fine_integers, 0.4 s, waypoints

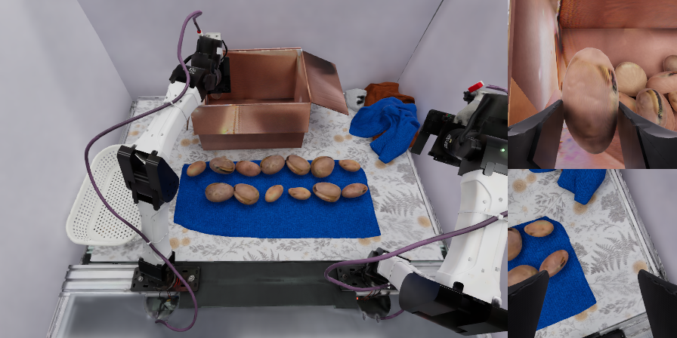R 246 -410 308, 69 -28 -67, -39 -92 -1, 84. L 542 156 264, 82 2 -57, 2 -100 -2, 49. Camera -126 23 852, 51 2 -86, 0 -100 -2
24625,-41029,30844,26834,-5465,11950,8386,54243,15624,26447,-27667,-122,-14381,4900

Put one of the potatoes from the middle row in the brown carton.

24633,-41012,30848,26835,-5477,11974,8422,55166,14397,28815,-27378,117,-15750,7006
